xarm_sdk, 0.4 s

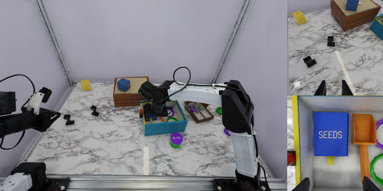R 321 -63 95, 35 6 -94, 14 -99 -1, 70. L 195 351 236, 78 -27 -56, -33 -94 -1, 23. Camera -180 1 658, 76 -1 -64, 0 -100 1
right.set_servo_cartesian([320.6, -62.8, 95.2, -179.6, -20.6, 8.0])
right.set_gripper_position(629)
left.set_servo_cartesian([195.4, 351.2, 236.2, -179.3, -55.6, -20.1])
left.set_gripper_position(209)

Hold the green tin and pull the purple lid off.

right.set_servo_cartesian([262.9, -102.5, 145.3, -178.8, -30.6, 4.7])
right.set_gripper_position(802)
left.set_servo_cartesian([195.4, 351.1, 236.5, -179.3, -55.7, -20.2])
left.set_gripper_position(214)
